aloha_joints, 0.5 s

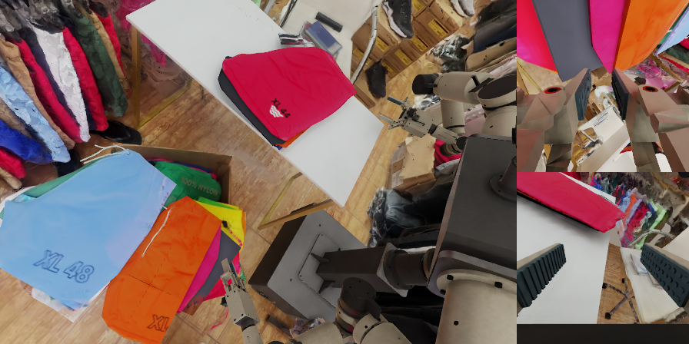R joints -30 46 -51 -119 100 -122 -82, 222 -450 285, 94 1 -34, 13 -93 34, 76. L joints 21 119 -140 -102 -16 97 -44, 321 339 67, 55 -56 -62, 80 15 58, 22. Camera 516 493 914, -9 -49 -87, -75 -53 38
[0.360, 2.078, -2.450, -1.786, -0.274, 1.695, -0.760, 0.29, -0.527, 0.797, -0.888, -2.068, 1.747, -2.132, -1.427, 1.00]

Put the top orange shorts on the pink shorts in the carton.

[0.289, 2.026, -2.502, -1.574, -0.230, 1.570, -0.690, 0.29, -0.527, 0.797, -0.888, -2.068, 1.747, -2.132, -1.427, 1.00]
